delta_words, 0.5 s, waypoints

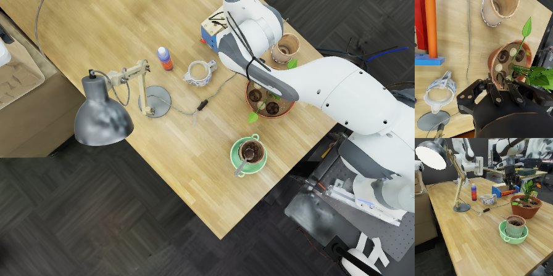R 161 885 347, 26 94 -21, 74 -33 -58, 26. Camera 1051, 0 100 9, 100 0 0

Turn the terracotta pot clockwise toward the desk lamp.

R right 15 down 59 near 12 ccw 1 tipright 1 close 1
